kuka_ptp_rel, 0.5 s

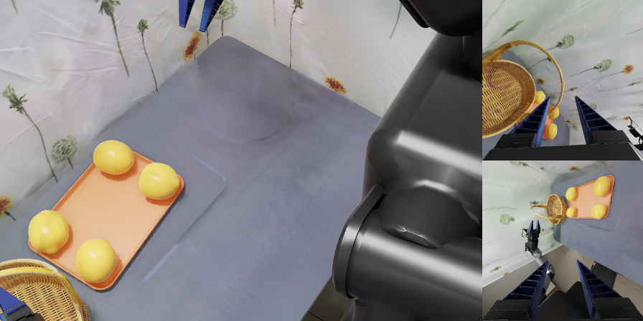R joints -94 -48 43 -69 -120 89 -42, 415 7 451, -7 70 -71, -1 -72 -70, 59. L joints 9 33 40 -102 97 48 76, 427 462 283, 96 -18 -20, 12 -37 92, 54. Camera 42 450 968, 29 -45 -84, -84 -55 0

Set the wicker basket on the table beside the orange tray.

END
